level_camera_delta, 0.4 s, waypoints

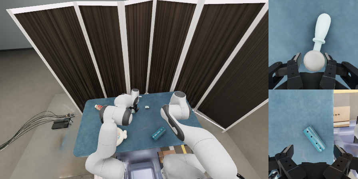R 291 849 459, 2 100 0, 3 0 -100, 85. L -37 1107 709, -9 98 -15, -86 -1 51, 48. Camera 1149, -2 72 70, 100 2 0

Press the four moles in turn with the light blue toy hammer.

L499500500500500500467
